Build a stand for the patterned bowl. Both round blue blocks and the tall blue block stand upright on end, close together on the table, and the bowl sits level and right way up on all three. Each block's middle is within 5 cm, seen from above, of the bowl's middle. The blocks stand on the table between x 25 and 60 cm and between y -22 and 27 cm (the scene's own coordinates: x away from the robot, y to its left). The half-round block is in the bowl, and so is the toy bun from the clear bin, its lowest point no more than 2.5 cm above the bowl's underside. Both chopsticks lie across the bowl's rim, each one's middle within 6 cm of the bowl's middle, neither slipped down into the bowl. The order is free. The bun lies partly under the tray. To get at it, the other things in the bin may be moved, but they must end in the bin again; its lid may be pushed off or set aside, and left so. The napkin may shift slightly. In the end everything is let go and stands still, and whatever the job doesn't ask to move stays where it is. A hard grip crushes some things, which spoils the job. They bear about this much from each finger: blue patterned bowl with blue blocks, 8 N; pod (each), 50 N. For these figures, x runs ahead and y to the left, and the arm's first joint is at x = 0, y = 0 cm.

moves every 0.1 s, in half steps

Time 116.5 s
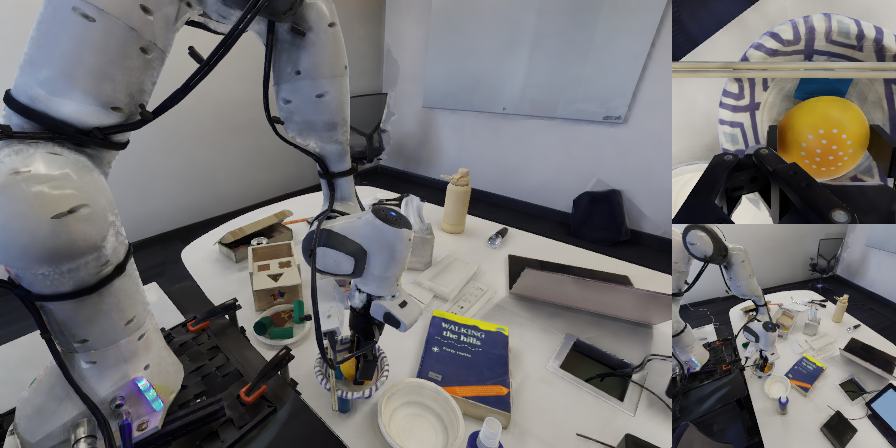C527 R509645369483598498493501600070e472478371

hold
hold
R500498500500498500514
R500498500500498500510
R500498500500500500510
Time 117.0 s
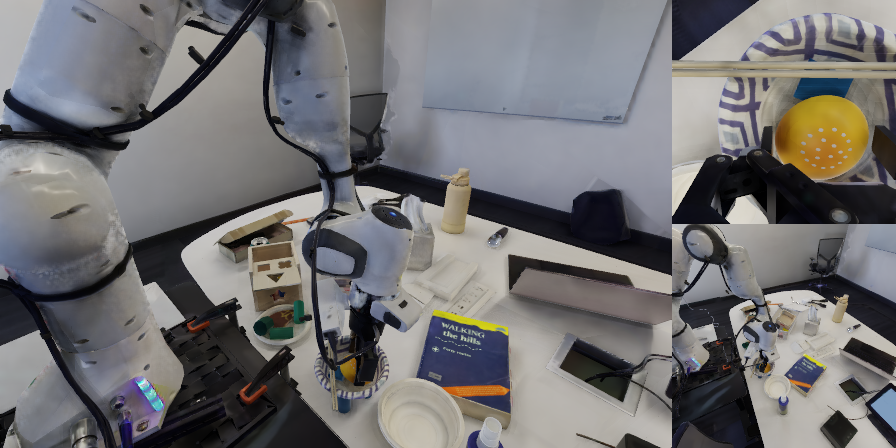C527 R509645369483599498492500600079e472478371

hold
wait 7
R504468501
R510438503
R512400503
R506370508
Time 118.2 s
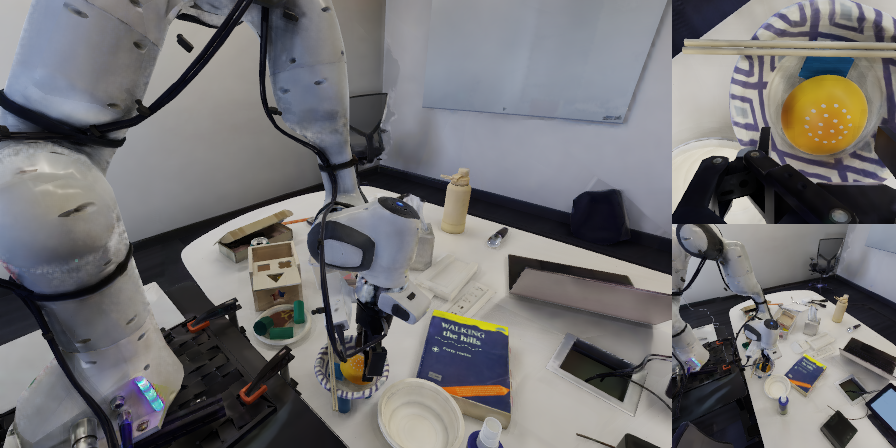C527 R514639368484599497491501600080e468475370

R497348510
R489336509
R477376508503502505500
R469422508503504505500
R463464504500502506500
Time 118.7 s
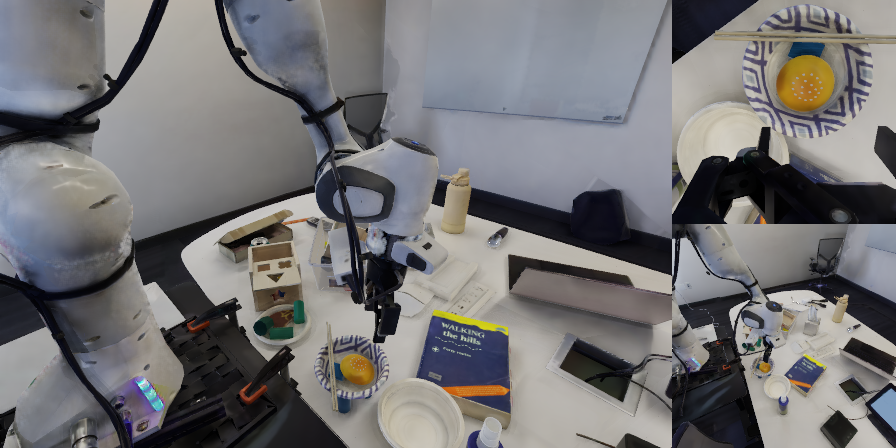C527 R517617369485599499491499600080e454462361

R467490499498502506500
R471498498496502505500
R478498498496502505500
R484496500
R491494502
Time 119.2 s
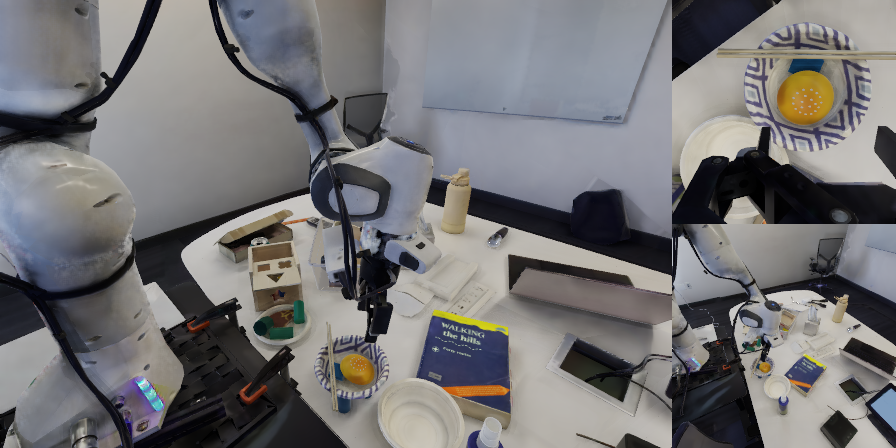C527 R514617369482598498492501600080e453461360

R496494501
R500494500
hold
hold
hold
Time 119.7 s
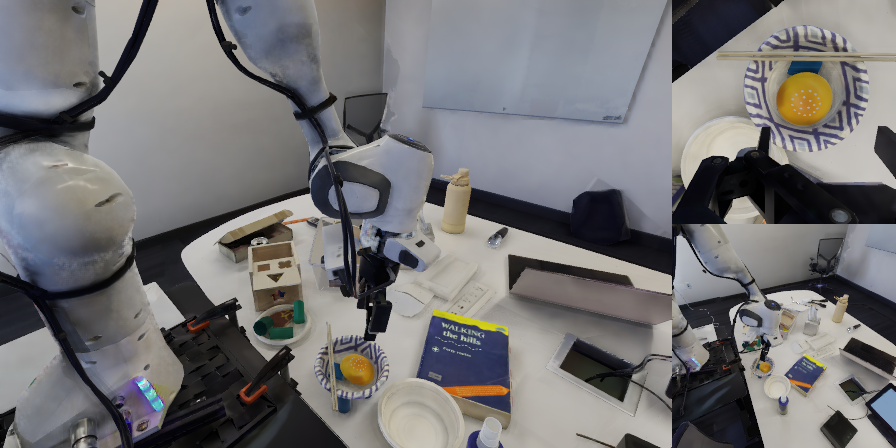C527 R513616369482598498493500600080e452460359

hold
hold
hold
hold
hold
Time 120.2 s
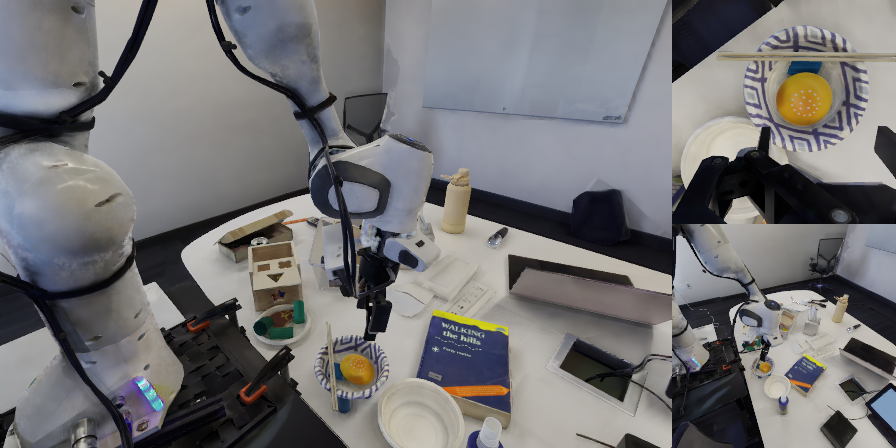C527 R513616369482598498493500600080e452460359

hold
hold
hold
hold
hold
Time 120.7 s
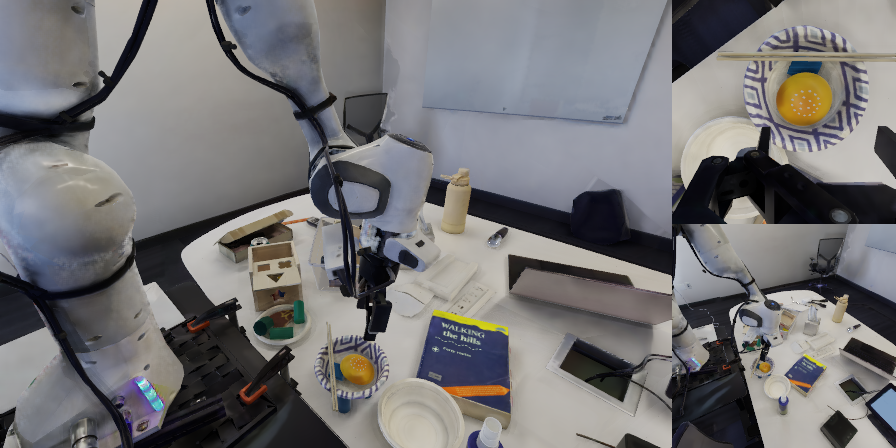C527 R513616369482598498493500600080e452460359

hold
hold
hold
hold
hold
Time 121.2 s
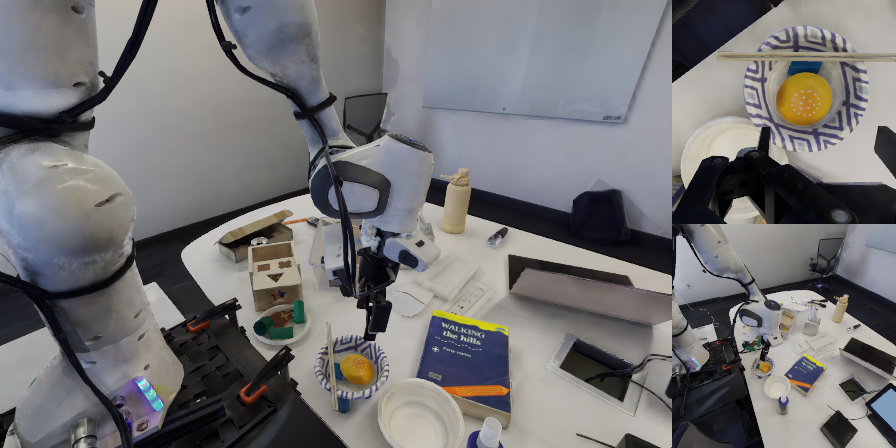C527 R513616369482598498493500600080e452460359

done
